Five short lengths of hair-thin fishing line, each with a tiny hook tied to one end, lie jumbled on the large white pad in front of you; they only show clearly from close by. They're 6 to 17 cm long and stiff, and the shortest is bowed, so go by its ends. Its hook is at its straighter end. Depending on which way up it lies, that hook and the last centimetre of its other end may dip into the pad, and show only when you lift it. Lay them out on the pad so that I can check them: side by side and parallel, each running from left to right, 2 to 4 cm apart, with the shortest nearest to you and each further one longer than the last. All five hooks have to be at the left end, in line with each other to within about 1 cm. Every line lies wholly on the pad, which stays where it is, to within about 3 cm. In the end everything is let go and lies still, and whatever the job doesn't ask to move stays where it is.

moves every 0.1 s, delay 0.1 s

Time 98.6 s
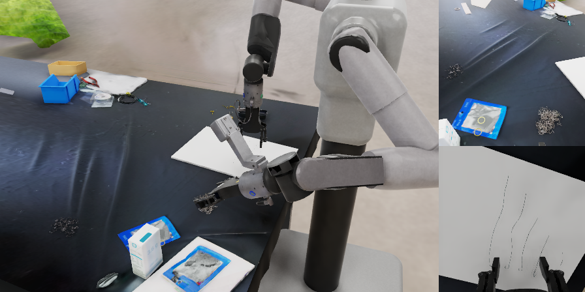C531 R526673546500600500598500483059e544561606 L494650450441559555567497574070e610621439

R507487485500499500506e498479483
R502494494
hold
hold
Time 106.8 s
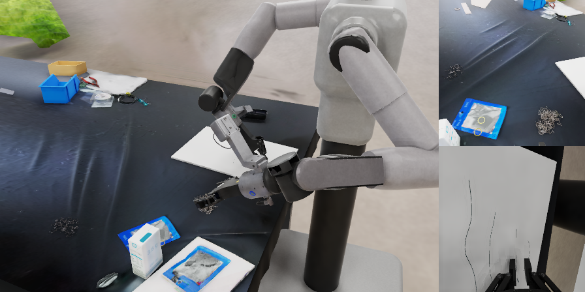C531 R536684537563575479571434476011e540585592 L494650450441559555567497574070e610621439

hold
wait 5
R499494500502500508500
R498488500505500516500
R494474502506500519540
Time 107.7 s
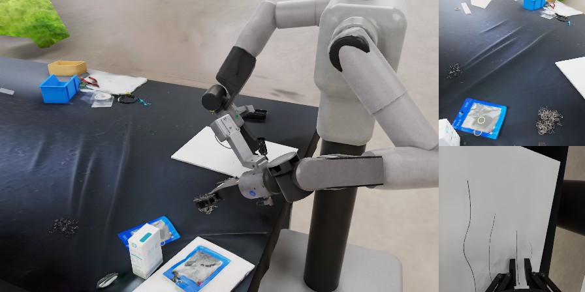C531 R536684537557580481576440474011e540584596 L494650450441559555567497574070e610621439

R490467505506499520540
R485466507507499526540
R483469507509499530528
R488477505508499526516e503464506
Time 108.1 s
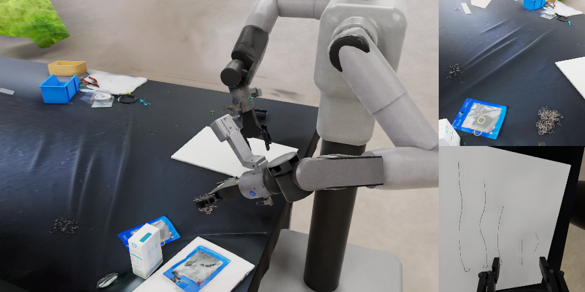C531 R531673539526596491591472468059e543575607 L494650450441559555567497574070e610621439

R485484510510499526506e501469500
R491490509507499517500e501483500
R498495504503498507500
hold
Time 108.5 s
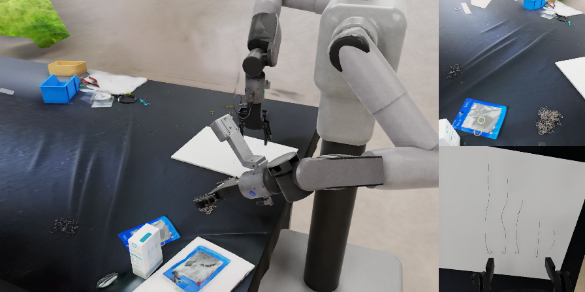C531 R527668541501600500595499468070e544567609 L494650450441559555567497574070e610621439

hold
hold
hold
R505499497500501500495
R510499494500502500495
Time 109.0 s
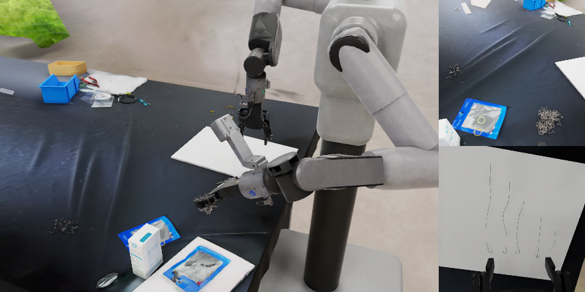C531 R527668541500600500595500468069e544567608 L494650450441559555567497574070e610621439

R515514490500501500495e494492485
R518528488500501500495e492497479
R517537493501501500495
R516541493500501500495
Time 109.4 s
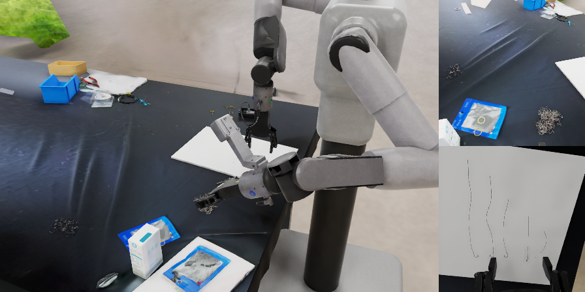C531 R533675537500600500594500465062e542566603 L494650450441559555567497574070e610621439

R511526496500500499495
R506509498500500499495
R499501499500500500495
R500500499500500500495
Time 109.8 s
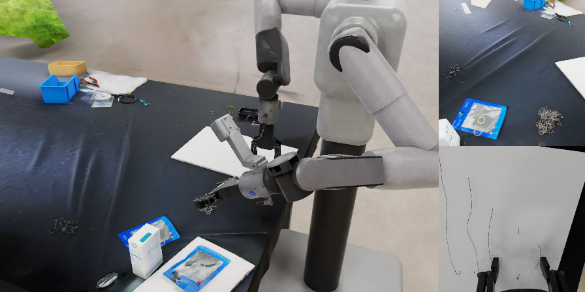C531 R536683536500600500593500464055e540572601 L494650450441559555567497574070e610621439

R500500499500500500495
R500500499500500500495
R500500499500500500495
R500500500500500500495
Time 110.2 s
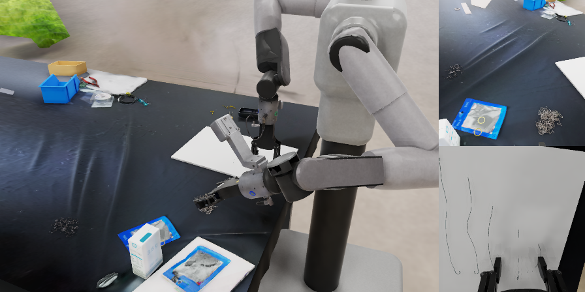C531 R536683536500600500593500464049e540572600 L494650450441559555567497574070e610621439

R500500500500500500495
R499500500500500500495
R499500500500500500495
R500500500500500500495
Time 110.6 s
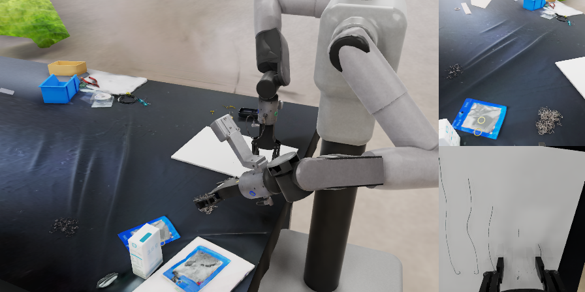C531 R536683536500600500593500464042e540572600 L494650450441559555567497574070e610621439

R500500500500500500495
R500500500500500500495
R500500500500500500495
R500500500500500500495
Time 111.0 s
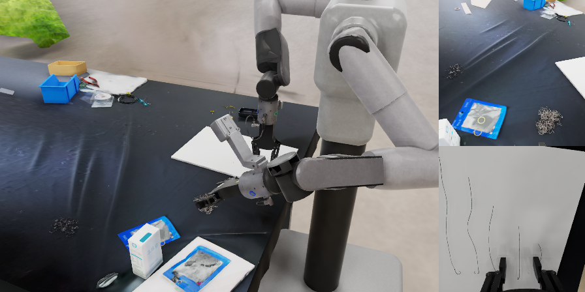C531 R536683536500600500593500464035e540572600 L494650450441559555567497574070e610621439

R500500500500500500495
R500500500500500500495
R500500500500500500495
R500500500500500500495
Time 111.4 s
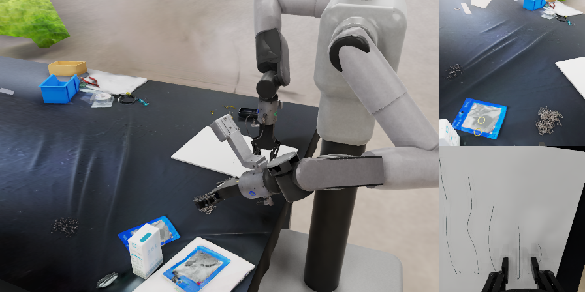C531 R536683536500600500593500464029e540572600 L494650450441559555567497574070e610621439

R500500500500500500495
R500500500500500500495
R500500500500500500495
R500500500500500500495
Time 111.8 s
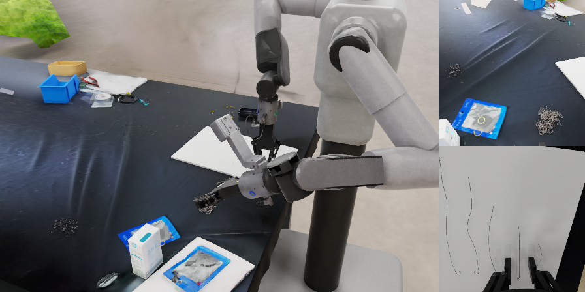C531 R536683536500600500593500464022e540572600 L494650450441559555567497574070e610621439

R500500500500500500495
R500500500500500500495
R500500500500500500495
hold
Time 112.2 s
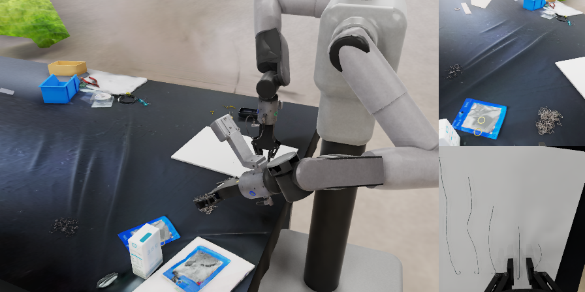C531 R536683536500600500593500464015e540572600 L494650450441559555567497574070e610621439

hold
hold
hold
R500505499
R500510499
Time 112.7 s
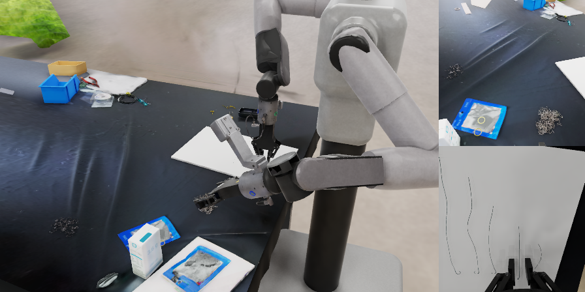C531 R536684536500600500593500464013e540573600 L494650450441559555567497574070e610621439

R501510500
R501508501
R501507500
R501508500
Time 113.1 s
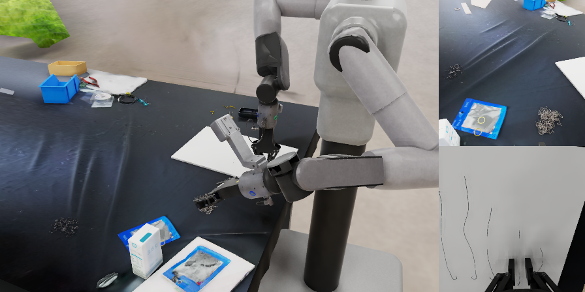C531 R536687536500600500593500464013e540575600 L494650450441559555567497574070e610621439

R500506501500500500495
R500505501500500500495
R500505502501500500495
R500504502501500500495
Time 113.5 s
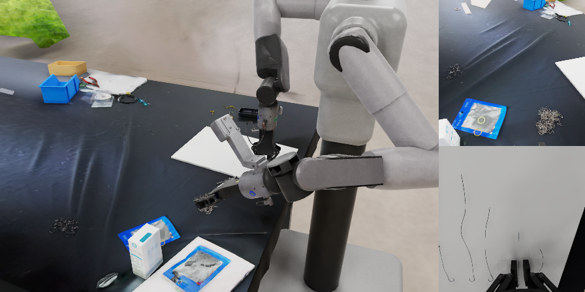C531 R536688535500600499594500465006e540576599 L494650450441559555567497574070e610621439

R500503503
R500503503
R500503503
R500503503
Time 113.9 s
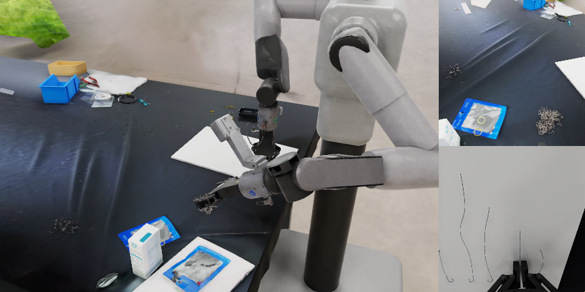C531 R536688535500600500594500465002e540576599 L494650450441559555567497574070e610621439

R500498503500501500508
R500494503
R500484502
R498475501
R497483501
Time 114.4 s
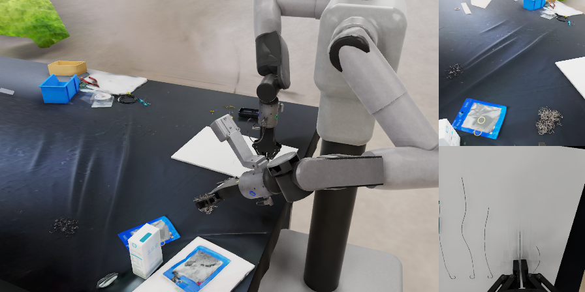C531 R537684535501600500593499464002e540574600 L494650450441559555567497574070e610621439

R497494501
hold
hold
R499499501496499488500
R499498501491498475500
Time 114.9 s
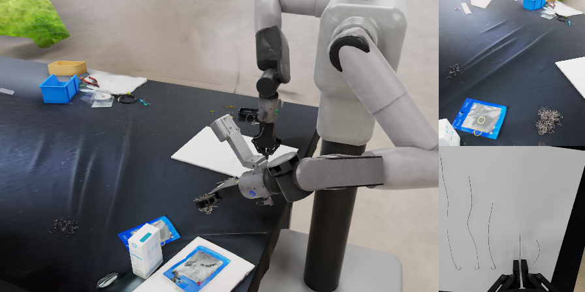C531 R537681535504600499594496466002e540571600 L494650450441559555567497574070e610621439

R493499503488500464500
R494498503485499455500e490504466
R494498506486498456500e490515459
R493495510488496458500e491530455
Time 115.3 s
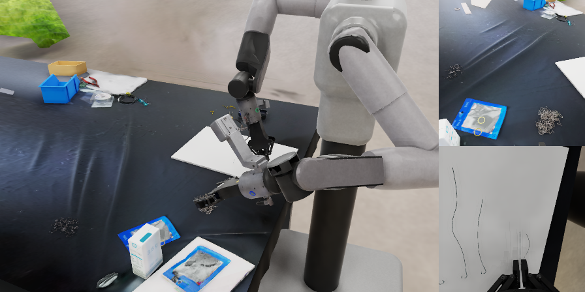C531 R537682533536592485587461469002e540574599 L494650450441559555567497574070e610621439

R494500512492496468500e495534465
R496506511496497479500e499535476
R497510508499499490500e502528488
R500511500
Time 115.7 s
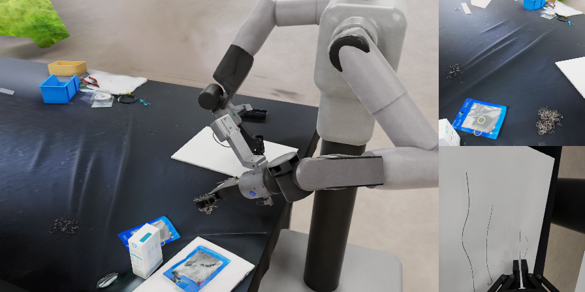C531 R535683536562575480572434476002e539582590 L494650450441559555567497574070e610621439

R502503498499500499514
R500498499499499500510
R499498500500500500506e501504504
Re502505504
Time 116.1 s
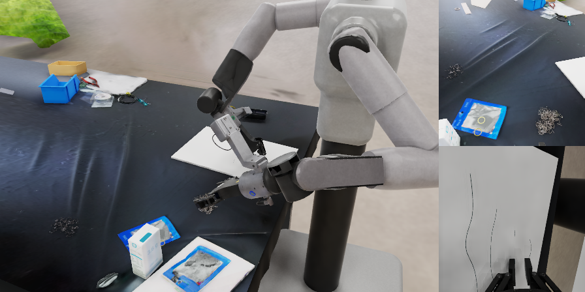C531 R535684536563575479571433476012e539585590 L494650450441559555567497574070e610621439

R502500498
hold
hold
hold
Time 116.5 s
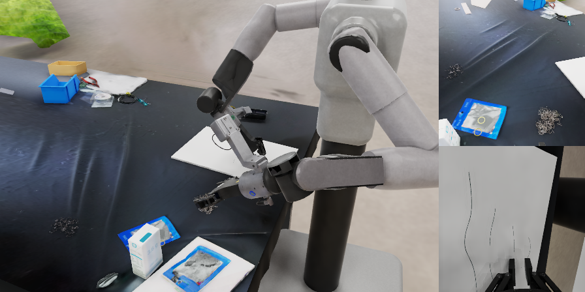C531 R535684535563574479570433476012e540586591 L494650450441559555567497574070e610621439

hold
R499495501503499508500
R499489501505499516500
R496474502505499520540
R492467506506500521540
R487466509507500525540
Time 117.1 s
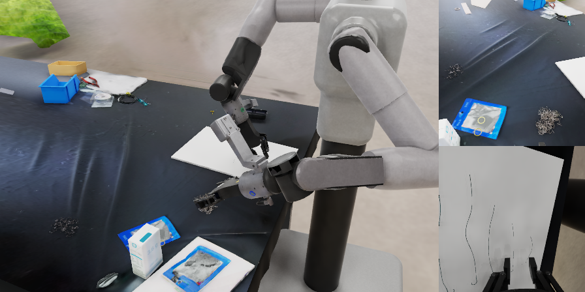C531 R534679537544589486584454471034e541579600 L494650450441559555567497574070e610621439

R485468510509499529526e509471523
R490477507507498526514e503462508
R487484512509498526505e502468502
R492491510507499517500e502483502
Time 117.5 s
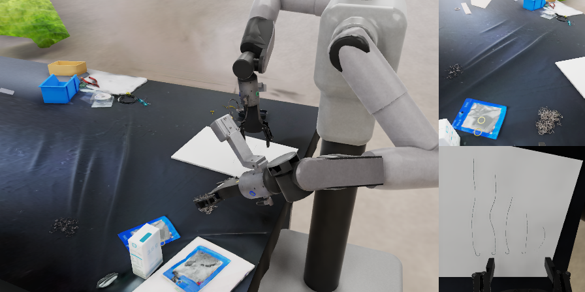C531 R528670539510599496594489468069e544570608 L494650450441559555567497574070e610621439

R498495505503499506500
hold
hold
hold
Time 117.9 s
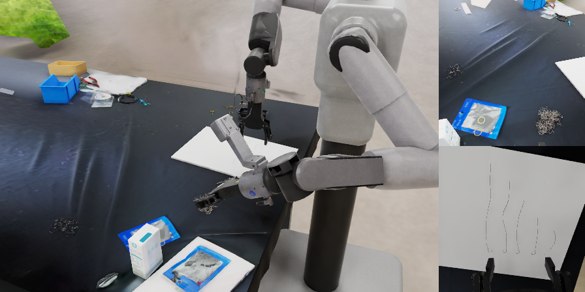C531 R527668541500600500595500469069e544567609 L494650450441559555567497574070e610621439

hold
hold
hold
hold
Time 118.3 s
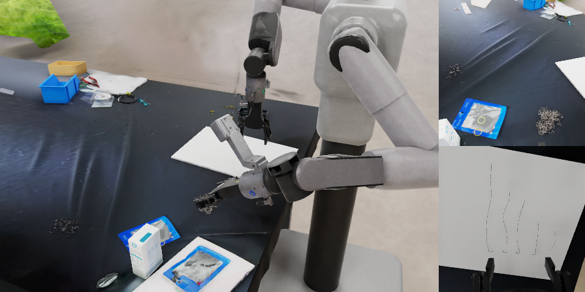C531 R527668541500600500595500469069e544567609 L494650450441559555567497574070e610621439

hold
hold
hold
hold
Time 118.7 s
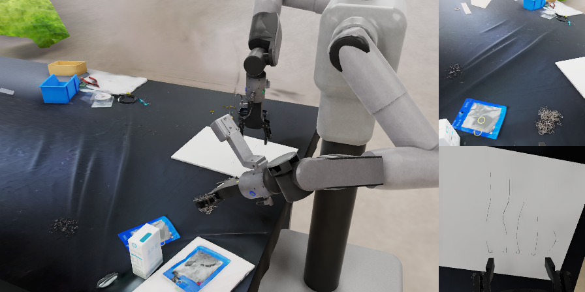C531 R527668541500600500595500469069e544567609 L494650450441559555567497574070e610621439

hold
hold
hold
hold
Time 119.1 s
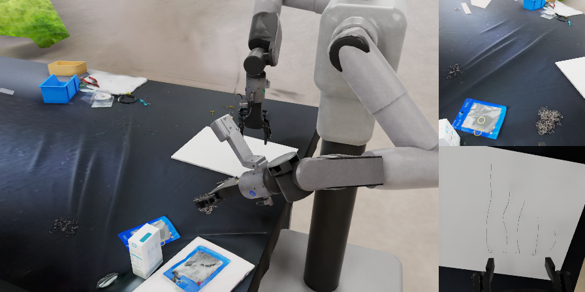C531 R527668541500600500595500469069e544567609 L494650450441559555567497574070e610621439

done
